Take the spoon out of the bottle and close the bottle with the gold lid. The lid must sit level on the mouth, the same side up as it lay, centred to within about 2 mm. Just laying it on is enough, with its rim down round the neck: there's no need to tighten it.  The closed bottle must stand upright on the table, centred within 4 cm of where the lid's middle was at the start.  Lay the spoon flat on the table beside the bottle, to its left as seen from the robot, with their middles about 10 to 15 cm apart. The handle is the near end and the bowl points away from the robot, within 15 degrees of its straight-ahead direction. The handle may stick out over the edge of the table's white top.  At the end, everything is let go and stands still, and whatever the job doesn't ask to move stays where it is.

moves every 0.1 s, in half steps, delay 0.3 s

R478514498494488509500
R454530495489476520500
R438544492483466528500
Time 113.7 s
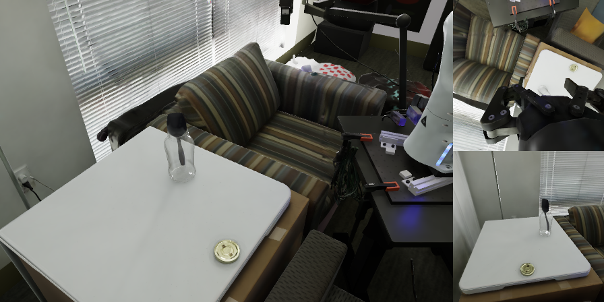C540 R536575463505600495479496402087e651496447

R431552491479462529500
R428554492477460529500
R424554492477460531500
R422554492479460531500
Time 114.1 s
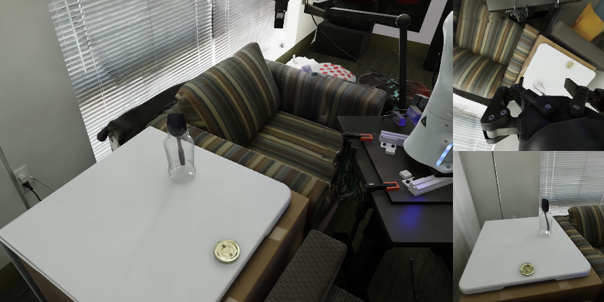C540 R529579463494599490493490401087e650496448

R422552492478460533500
R422552492480460533500
R420552493480458533500
R420552495480458533500
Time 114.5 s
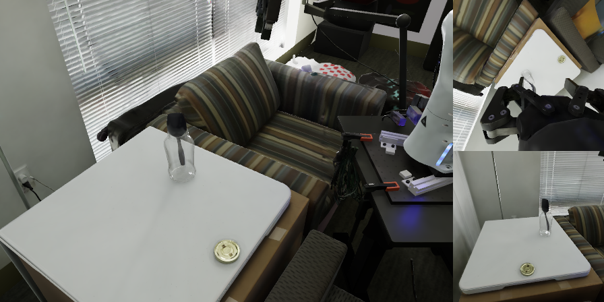C540 R518587461481595477515479403087e644496450

R417552497482460534500
R411548498482460534500
R407548499482460534500
R403548499482458534500
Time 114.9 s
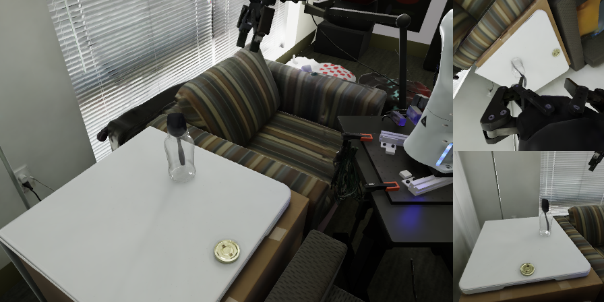C540 R510594459473589464535474410087e636497451

R405548499482458534500
R405548499480456533500
R406548503480456535500
R406546505478456535500
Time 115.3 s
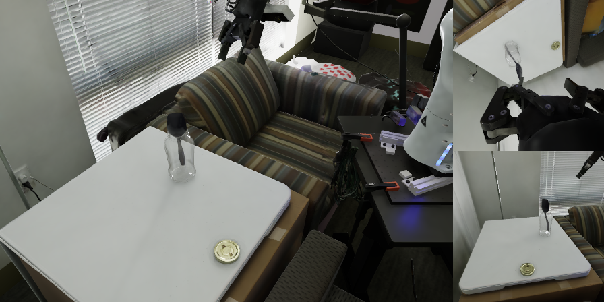C540 R498602457467579449558475423087e621501451

R404546505478458535500
R403548501478458535500
R401548498478458537500
R423534500481468527500
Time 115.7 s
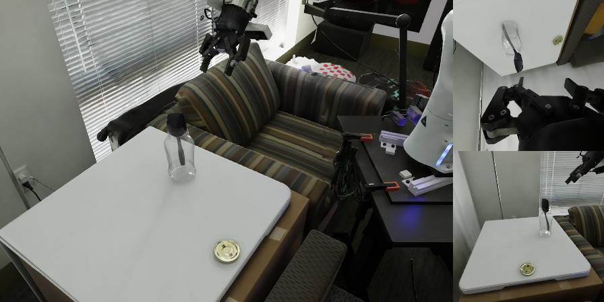C540 R489608456466570437575479437087e608507453

R427530502484470526500
R433522503484472524500
R435516502484474524500
R447510504485480518500
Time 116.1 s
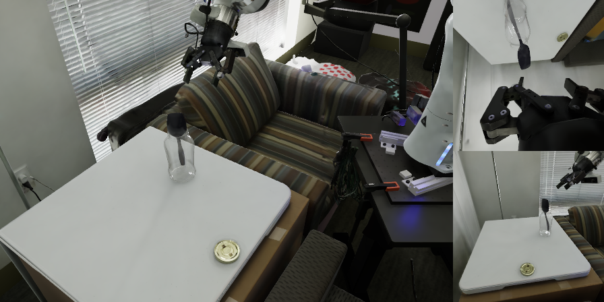C540 R480616455470560426587486453087e594517458

R453512505487482518500
R459508504487484516500
R461506504487486516500
R463504504488486514500
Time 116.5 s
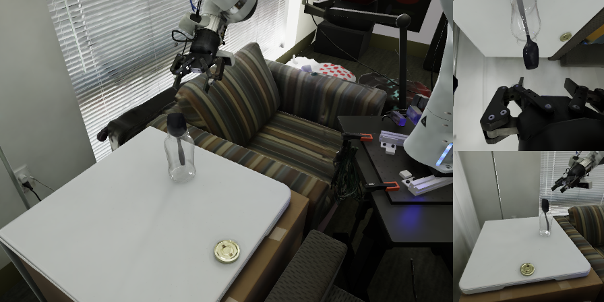C540 R473620455474553419593492464087e585527462

R465502504488488512500
R467502505488488512500
R469502505488488512500
R471500505490490513500
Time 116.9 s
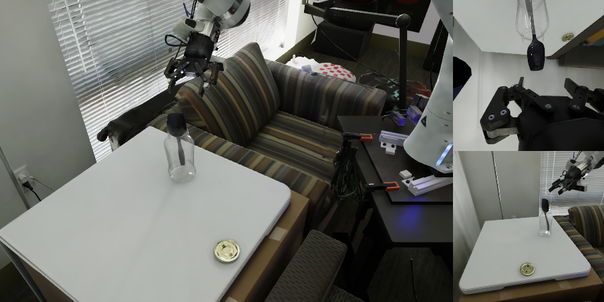C540 R470622454476550417595495470087e582533465

R477498506490492511500
R481494505491494507500
R485490506493496507500
R487488506493496505500
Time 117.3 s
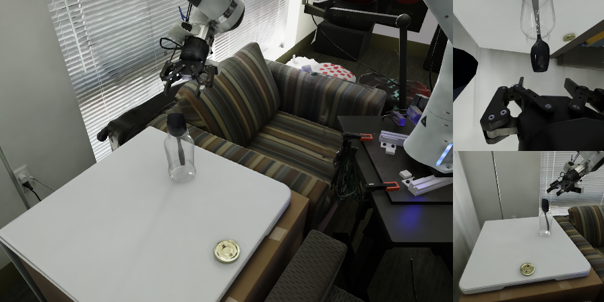C540 R467624454478547415596498474087e579537466

R489488504493498505500
R491488505493498505500
R493492505493498503500
R495496505
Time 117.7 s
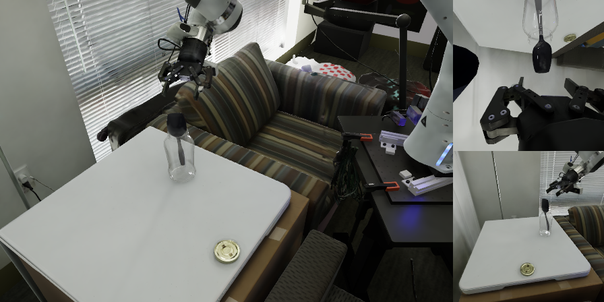C540 R466624454478547414597499475087e578539467

R495500503
hold
hold
R501498496
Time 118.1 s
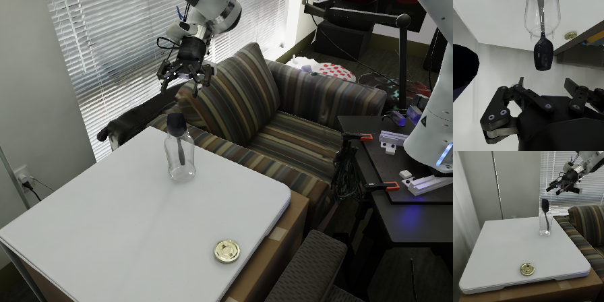C540 R466623455478544413597499476087e578540469

hold
hold
hold
hold
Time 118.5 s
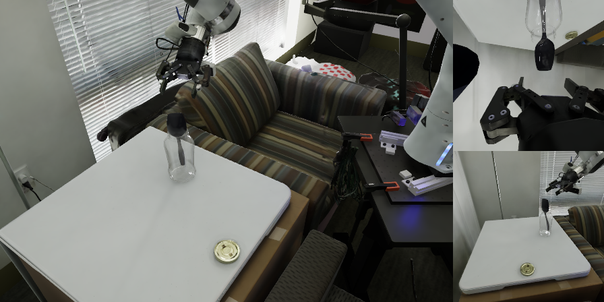C540 R465622455479543412597500476087e578541469

hold
hold
hold
hold
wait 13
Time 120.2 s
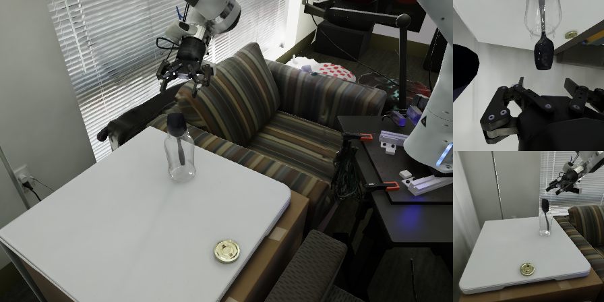C540 R465622455479543412597500476087e578541469

R497526483488492502500
R497550467473484506500
R493572456462478508500
R484580459458478511500
R478574472460482512500
R476558486469486513500
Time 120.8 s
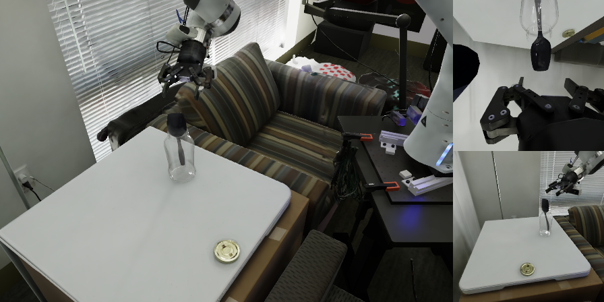C540 R467624452482540410598497480087e577544469

R475540494478492513500
R476526498484494512500
R478516498488496510500
R480512499488496510500
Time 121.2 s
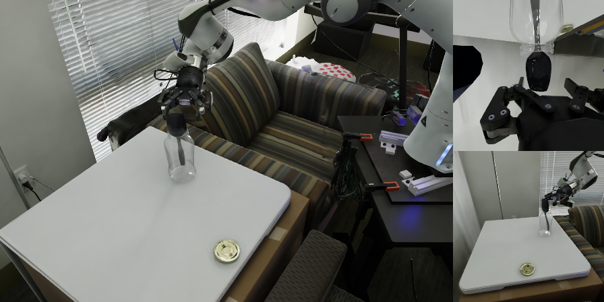C540 R468636445490525404599495489087e572560473

R482512501489498508500
R486512502489498508500
R488514502489500506500
R488512502489500506500
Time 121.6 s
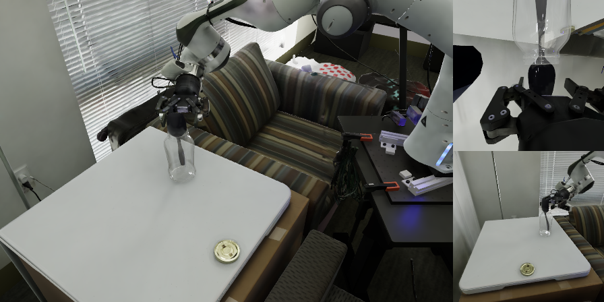C540 R466640443492523403600497491087e571568474

R487506506491500507500
R487500508491500507500
R488496510491500507500
R488496510491500507500
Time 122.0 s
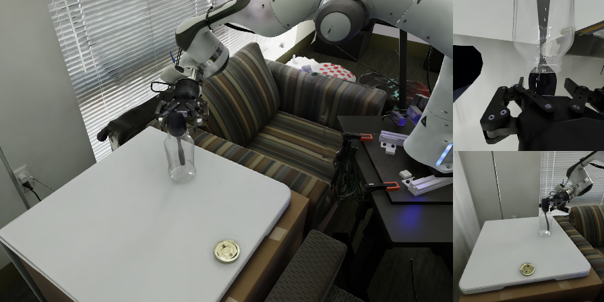C540 R466643441493521403600497492087e571572474

R490496511491502505500
R490498511491502505500
R490496511491502505500
R488494510495502505500
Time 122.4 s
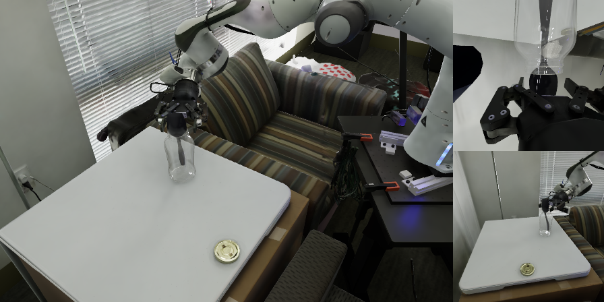C540 R466643441493521402600498493087e571573474

R489490506
R489490502
R494490497
R497494495
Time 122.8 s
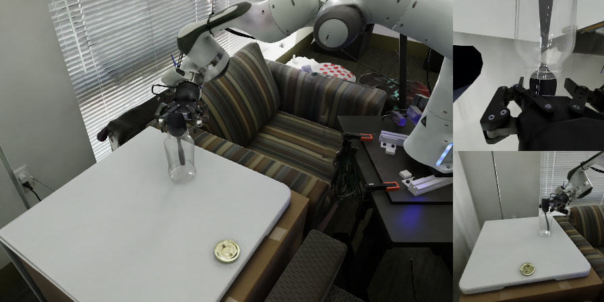C540 R466643443492517402600499491087e571576475

R501500494
R503504494
R503504496
R503504496
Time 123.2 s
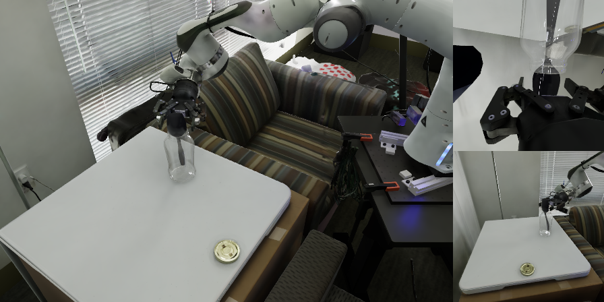C540 R464642443491517402600501491087e571577476

R504504499
R504504501
R504504501
R504504503
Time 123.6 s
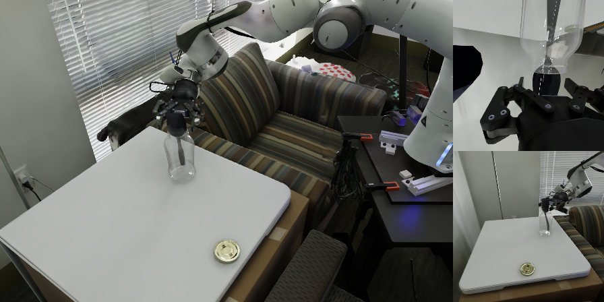C540 R464642443492517402600501492087e571577475

R502502502
R502500502502500498460
R500500502502500500460
R500498500502500500460
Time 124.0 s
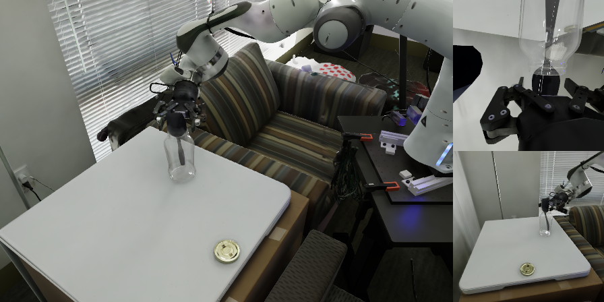C540 R465642443492516402600500492087e571577475

R500498500502500500460
R500498500500500500460
R500498500500500500460
R500500500500500500460
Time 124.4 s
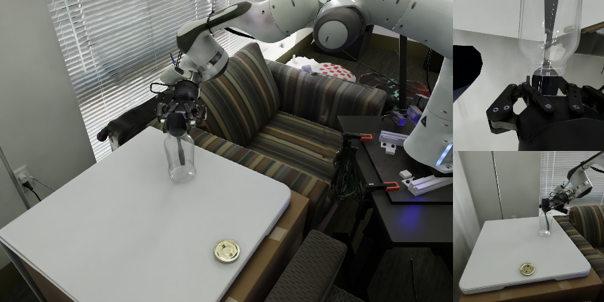C540 R465642443492517402600500492053e571577475

R500500500500500500460
hold
hold
hold
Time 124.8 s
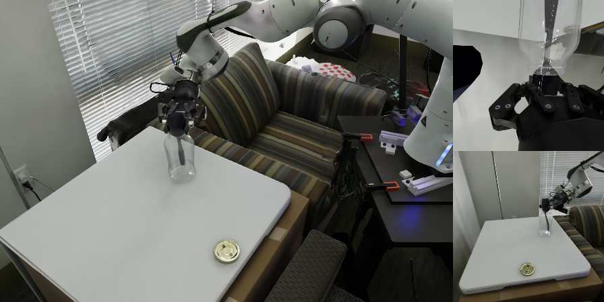C540 R465642443492517402600500492053e571576475

hold
R499470494
R500438488
R500394478
R501362470
R504342464
R506336461
R508340461
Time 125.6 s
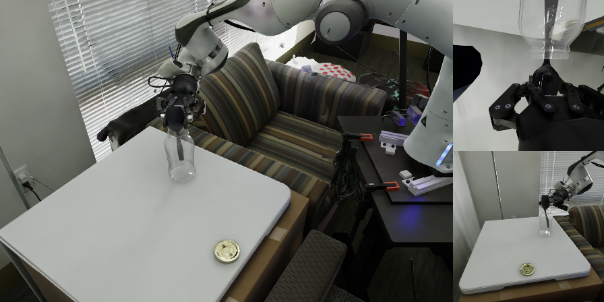C540 R464634442492517402600500492053e571570475

R510344461
R509350457501506496490
R508352453501508494490
R508402440508518485490
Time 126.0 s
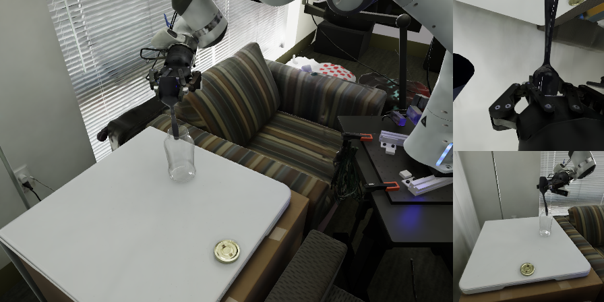C540 R464610437493518402600501493053e574552472

R507448430514528478490
R510494425519536473490
R515520421519540471490
R518528426519542469490
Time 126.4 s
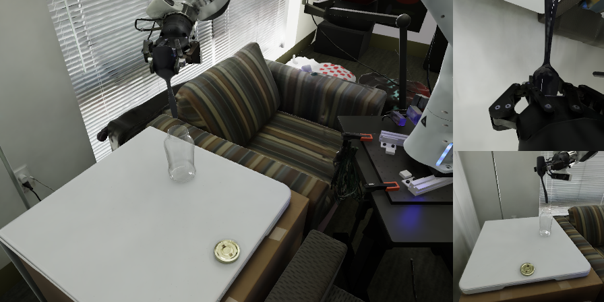C540 R463589430488524404599497487053e581535466

R519528430521542469490
R519524434521542469490
R516522436521542471490
R514522435521542471490
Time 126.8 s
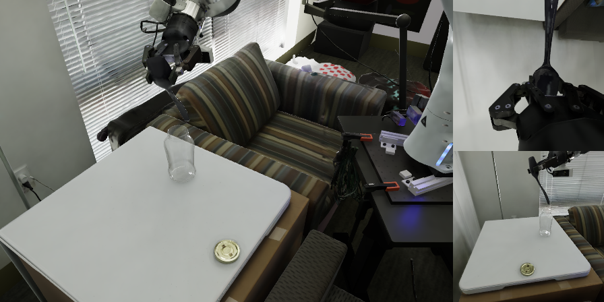C540 R464594418475538411593485468053e589522456

R514524435521542471490
R512526437521542469490
R512528437523540469490
R512534439525538470490
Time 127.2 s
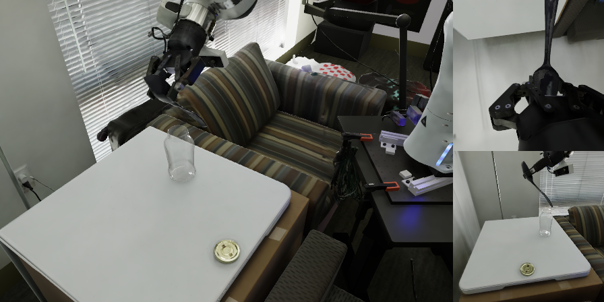C540 R464597409465551421584479449053e595515448

R510538439525538470490
R508552436525538470490
R506562436525538470490
R501552454518528479490
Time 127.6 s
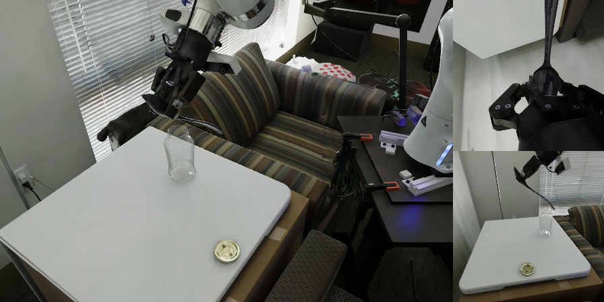C540 R466602398459567438565475429053e600511439

R495564457515526480490
R490576460515526480490
R488584460515526480490
R486592451517524482490
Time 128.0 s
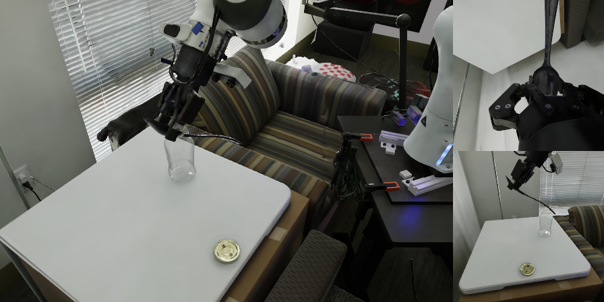C540 R469608389460578453550475417053e601512432

R483596445517524484490
R479600444517522484490
R475580455512518488490
R472582457512516490490
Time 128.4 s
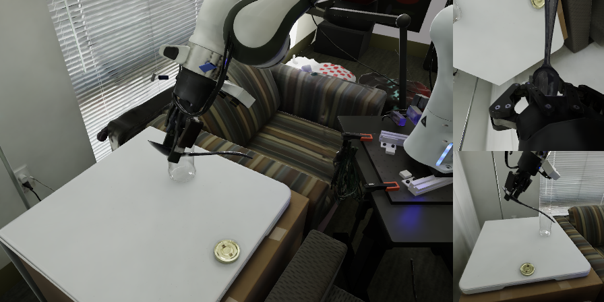C540 R471617385462585463538477410053e599515427

R472586459512518488490
R473594455514518486490
R476582460512514490490
R479588454512514488490
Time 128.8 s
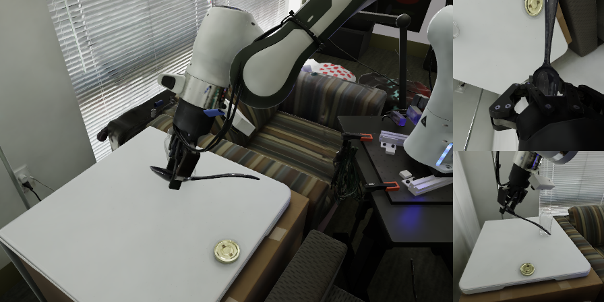C540 R471629378466590472526481405053e595521418

R481592452512516486490
R482600450513518484490
R481584456512512486490
R481588456512512486490
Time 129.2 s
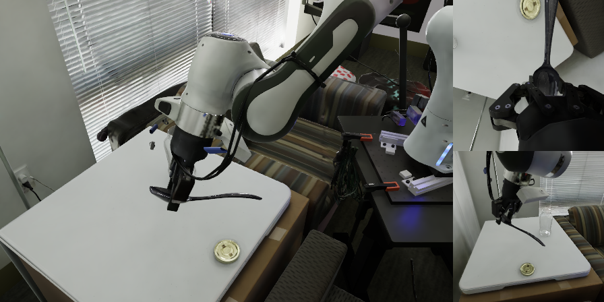C540 R471638374468592479519484403053e593527412

R483594455515514484490
R485602453515518482490
R484588459512514486490
R485592457514514486490
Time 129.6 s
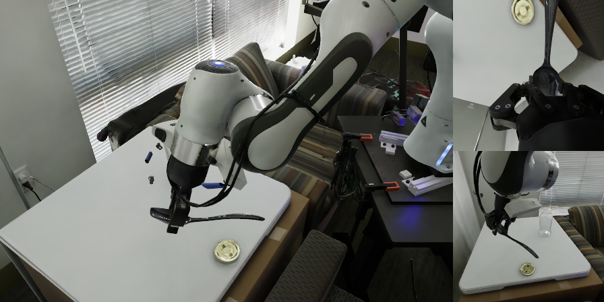C540 R471650368473595486509488401053e590537404

R485598457514514486490
R485606453517516484490
R486588461514512488490
R483596467511508492490
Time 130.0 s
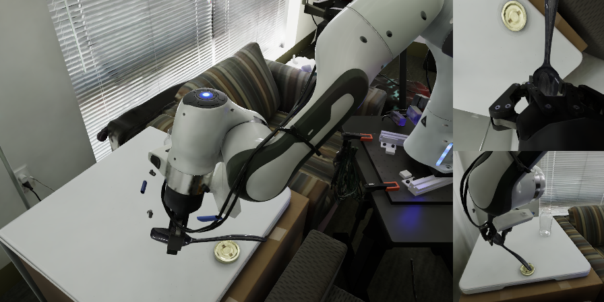C540 R472659363478597492501492400053e588546400

R484598475509506493490
R485594481507506493490
R486590488507504493490
R485582492505502495490
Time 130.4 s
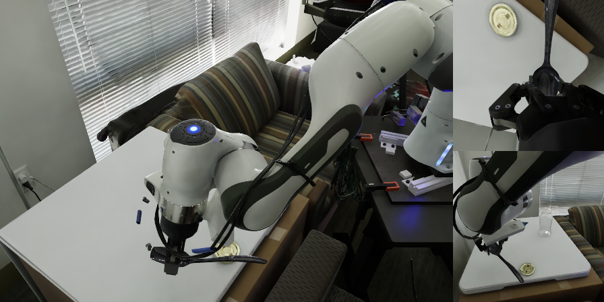C540 R471669358482598498495497400053e585557397

R486574496
R488564498
R490554498
R494548497
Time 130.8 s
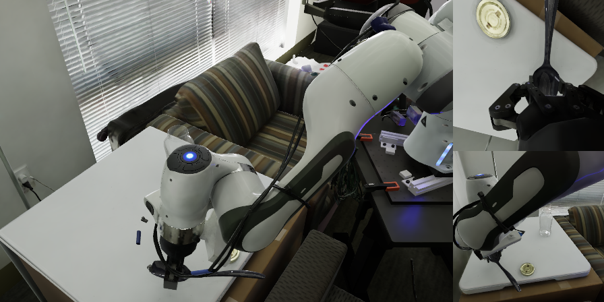C540 R471680356483599501493500400053e583568396

R498544498
R500544500
R502544500
R502546500
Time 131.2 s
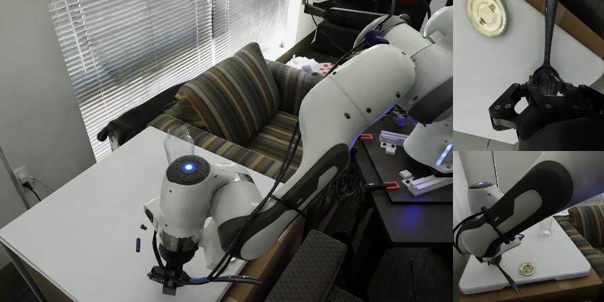C540 R470684356483598501493500400053e582573397

R502540500
R500536500
R498530498
R498526498
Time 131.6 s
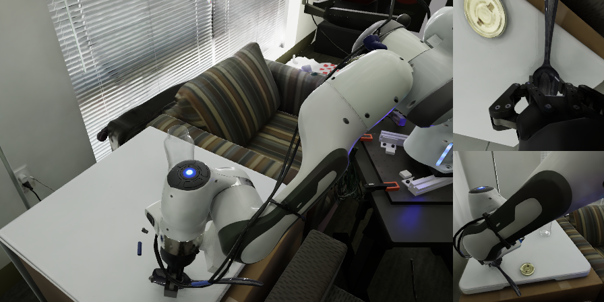C540 R470686357483599502493501400053e582574397

R498526498
R498526498
R497522495
R494510489
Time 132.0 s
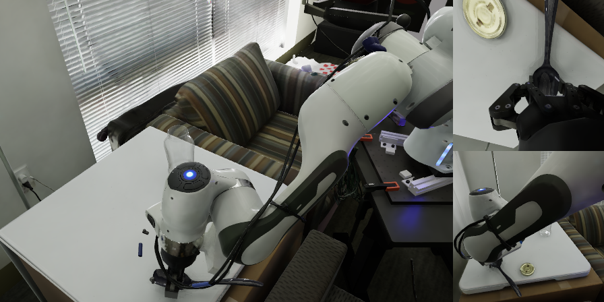C540 R471688357484599502493501400053e582576397

R491494482
R494494485
R498494488
R499494492
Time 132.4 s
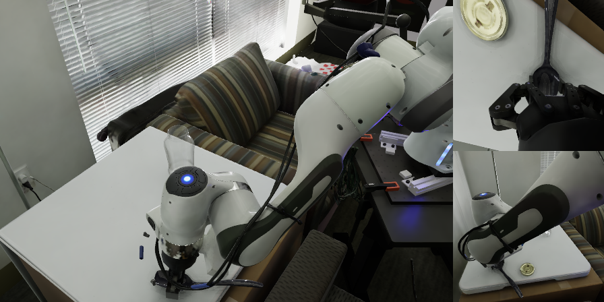C540 R470691358485599502492501400053e581579398

R501494496
R502494500
R502494502
R502496502
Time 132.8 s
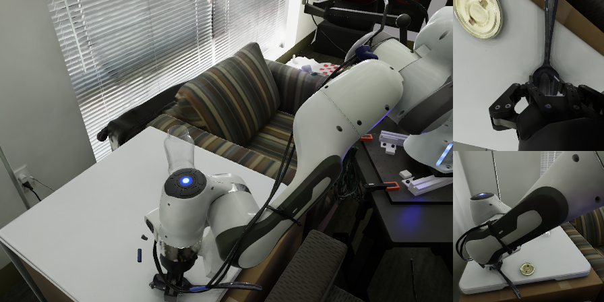C540 R470691356485599501493500400053e581580399

R502496502
R502496502
R502496502
R502496502
R502496502
R502496502
R502496502
R502496502
R504498503
R504498503
R504500503
hold
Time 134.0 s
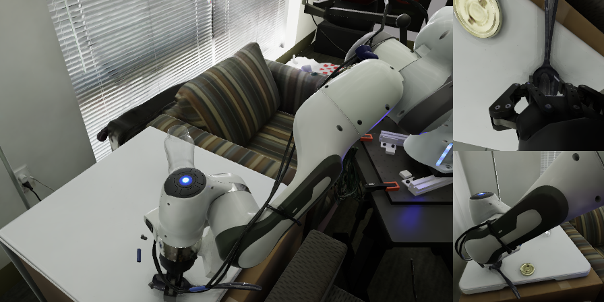C540 R470690356485599501493500400053e581580399

hold
hold
hold
hold
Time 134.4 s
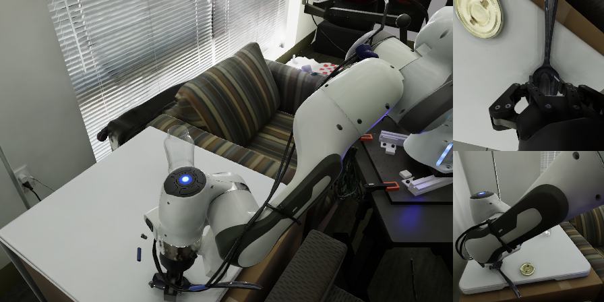C540 R470690356485599501492500400053e581579399

hold
hold
hold
R498500502500500500529
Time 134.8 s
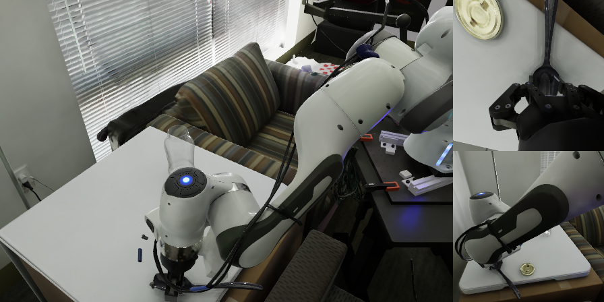C540 R470690356485599502493500400053e581579399

R498500502500500500529
R498500502500500500529
R500500500500500500521
R500500500500500500512
hold
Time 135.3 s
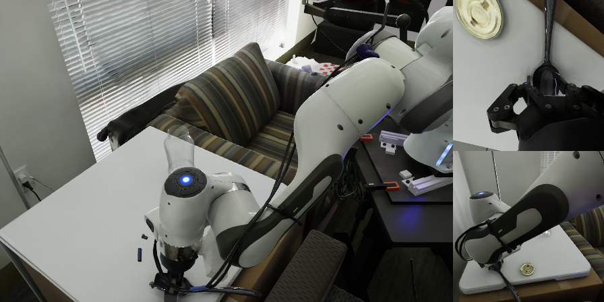C540 R470690356485599502493501400066e581579399

hold
hold
hold
hold
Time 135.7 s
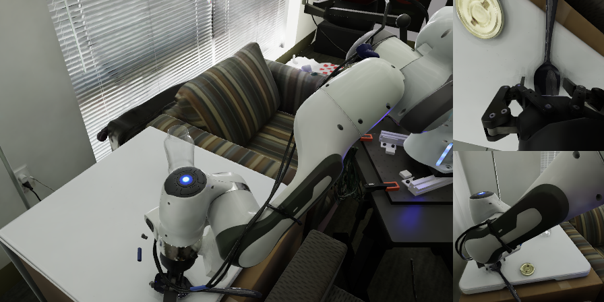C540 R470690356485599502493501400082e581578398

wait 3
R504462501
R506422503
R527412521499508496500
R551418539497514491500
R564442545498516489500
R578472555498520488500
R588494557496524489500
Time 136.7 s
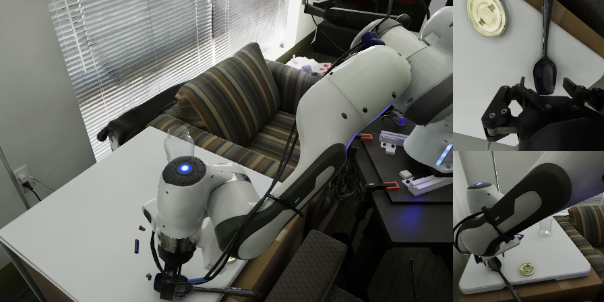C540 R470680358485599502490500400083e582570398

R582506554495524491500
R584510554493526493500
R581508552493526493500
R575504549493526493500
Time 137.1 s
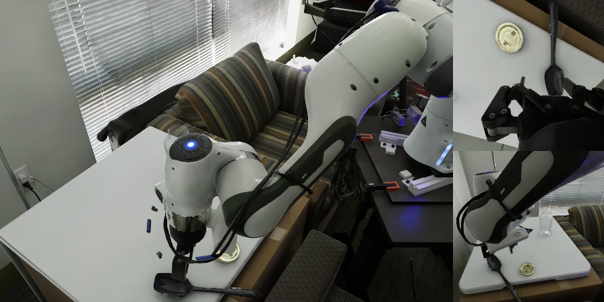C540 R479677365491600503483502401083e585558397

R555500533493520495500
R546496526492518497500
R540496519494516499500
R536498514494514499500
